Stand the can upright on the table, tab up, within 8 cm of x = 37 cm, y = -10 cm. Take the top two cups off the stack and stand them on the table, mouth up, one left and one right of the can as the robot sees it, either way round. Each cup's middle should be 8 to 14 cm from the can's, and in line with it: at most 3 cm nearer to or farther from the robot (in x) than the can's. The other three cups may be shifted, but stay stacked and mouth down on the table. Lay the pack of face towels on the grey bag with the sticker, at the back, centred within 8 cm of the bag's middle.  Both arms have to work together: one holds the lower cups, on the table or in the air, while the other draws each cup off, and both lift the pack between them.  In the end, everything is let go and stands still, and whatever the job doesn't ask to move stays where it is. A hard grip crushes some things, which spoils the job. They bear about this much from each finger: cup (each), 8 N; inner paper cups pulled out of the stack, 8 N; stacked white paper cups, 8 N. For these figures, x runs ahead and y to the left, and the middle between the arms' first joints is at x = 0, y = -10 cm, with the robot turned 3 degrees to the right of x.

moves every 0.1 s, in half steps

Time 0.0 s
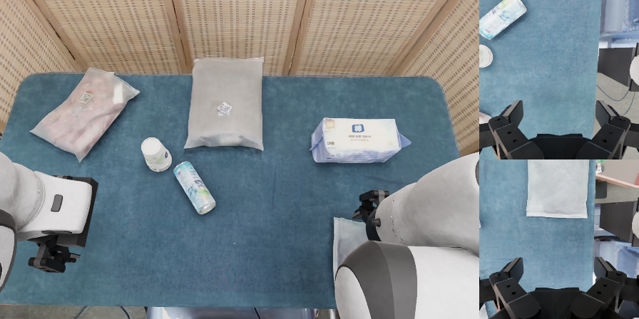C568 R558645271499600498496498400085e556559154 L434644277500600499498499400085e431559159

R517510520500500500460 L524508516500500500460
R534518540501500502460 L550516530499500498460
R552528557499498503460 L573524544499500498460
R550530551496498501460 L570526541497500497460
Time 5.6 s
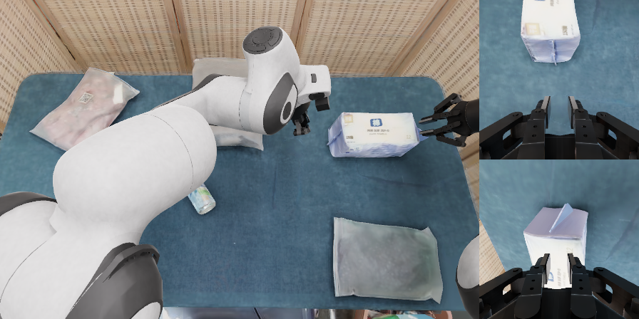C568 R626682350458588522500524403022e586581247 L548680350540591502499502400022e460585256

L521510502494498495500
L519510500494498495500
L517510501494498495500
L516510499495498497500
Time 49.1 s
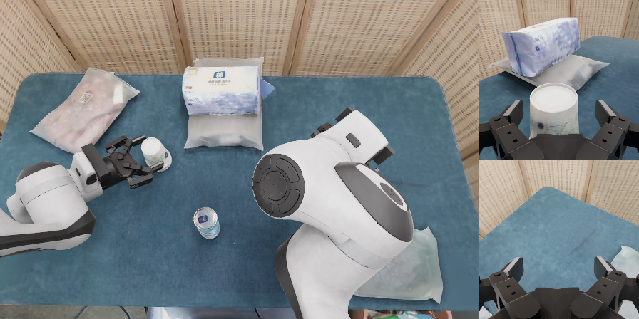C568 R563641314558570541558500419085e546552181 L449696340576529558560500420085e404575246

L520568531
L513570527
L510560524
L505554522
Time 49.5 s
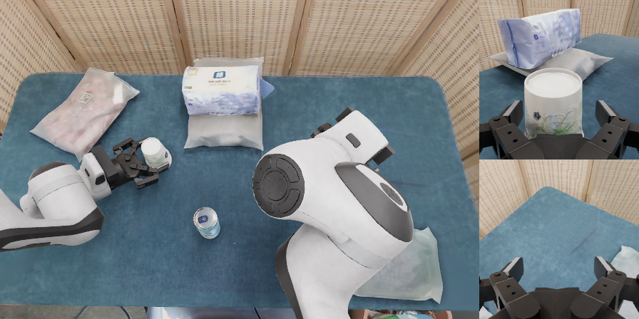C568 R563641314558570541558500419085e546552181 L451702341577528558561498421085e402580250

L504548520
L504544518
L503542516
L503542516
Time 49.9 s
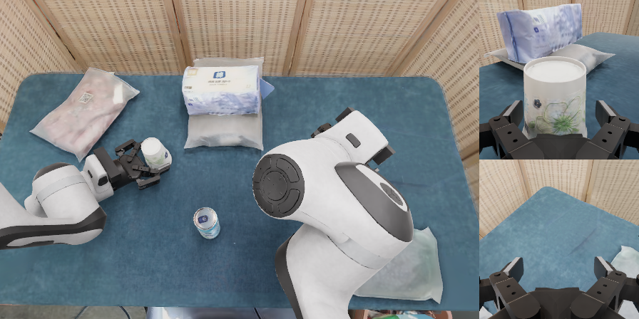C568 R563641314558570541558500419085e546552181 L451705342576528558561498421085e400583252

L503544516
L503542516
L503538516
L504532513
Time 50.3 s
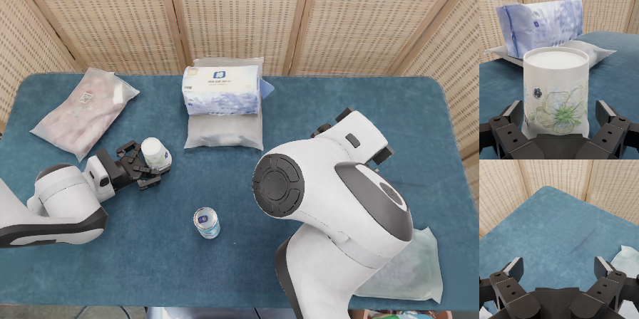C568 R563641314558570541558499419085e546552181 L451708342576528558561498421085e400584253

L504528513
L504526513
L504524513
L504524513
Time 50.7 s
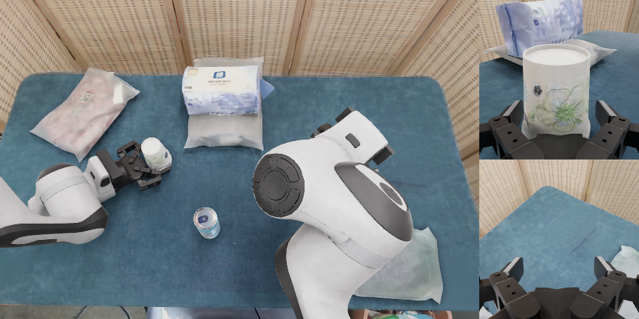C568 R563641314558570541558499419085e546552181 L451708342576528558561499421085e400585254

L504522511
L503518510
L500510506
hold
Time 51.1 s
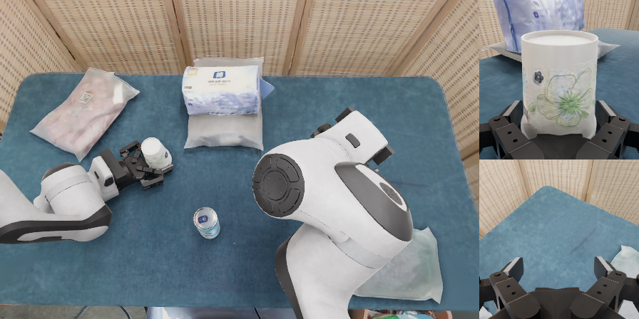C568 R563641314558570541558499419085e546552181 L452712343576528558561500421085e399588256

L498496501
L497492499
L499492496
L499492496
L499492496
L499492496
L499492496
L499492496
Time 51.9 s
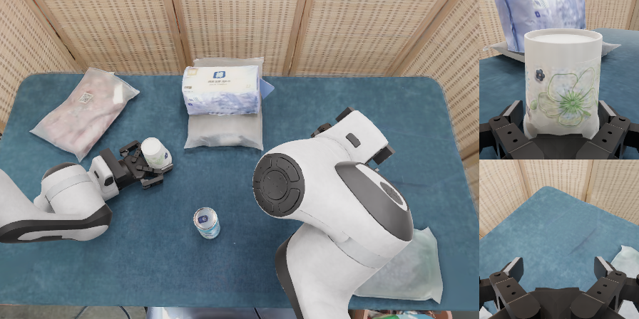C568 R563641314558570541558500419085e546552181 L452712344576528558561500421085e399589256

L501494496
L500496494
L502498493
L502498493
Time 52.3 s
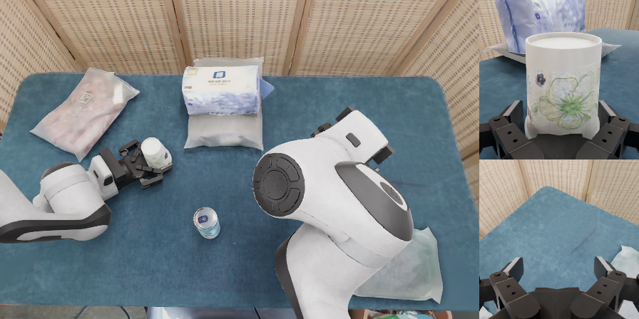C568 R563641314558570541558500419085e546552181 L452711344576528558561500421085e399588256

L501500496
L501500497
hold
hold
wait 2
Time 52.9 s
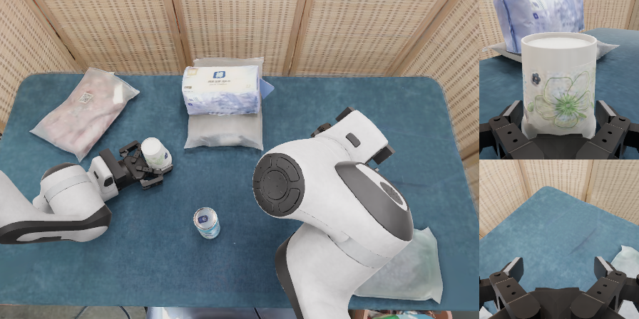C568 R563641314558570541558500419085e547552181 L452711343576528558561500420085e399588255

L498500501499498498485
L498500501499498498485
L500500500500500500486
hold
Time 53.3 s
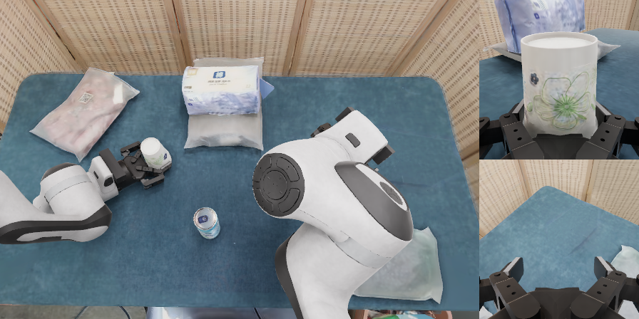C568 R563641314558570541558500419085e547552181 L452711343576528559561500421070e399587255

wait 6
L500488500
L500476500
L501446502499500498500
L503420501499500496500
L506398500498500494500
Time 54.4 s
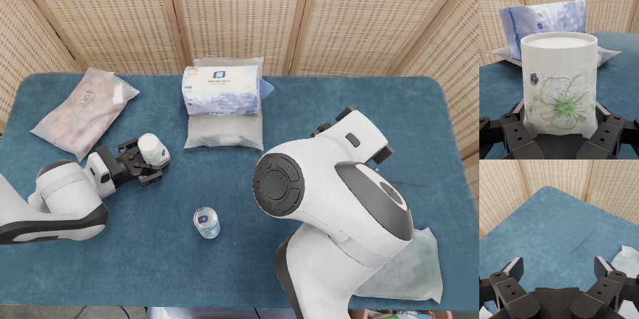C568 R563641314558570541558500419085e547552181 L451707344576528559561499421070e400585254

L508414498
L511414503493502485500
L514416510488504475500
L515426514485504471500
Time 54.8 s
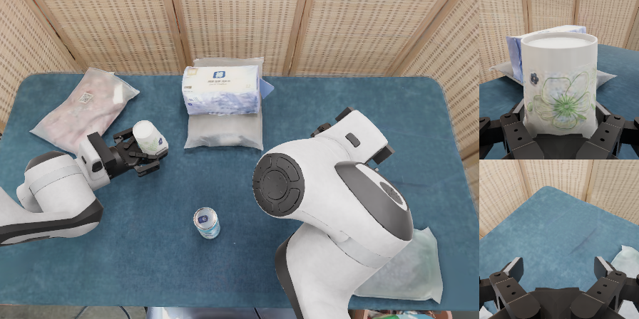C568 R563641314558570541558500419085e547552181 L452694346577526558562493422070e405577248

L517422514481508466500
L520418517477512461500
L515438514485510471500
L514440512482512470500
